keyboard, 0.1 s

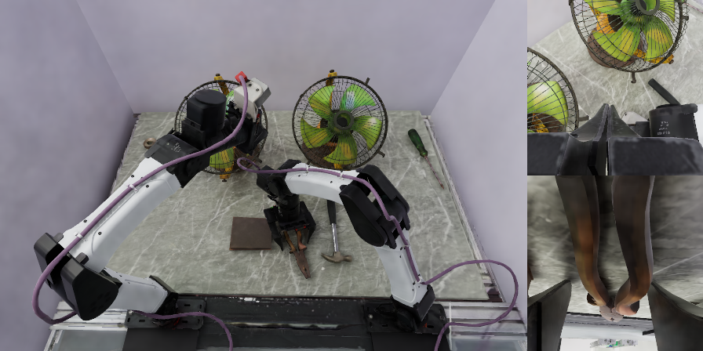R 63 860 364, 5 98 -17, 96 0 28, 72. L -14 536 499, 67 33 67, 71 -1 -70, 0. Camera 872, -2 82 57, 100 3 0

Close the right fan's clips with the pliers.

-
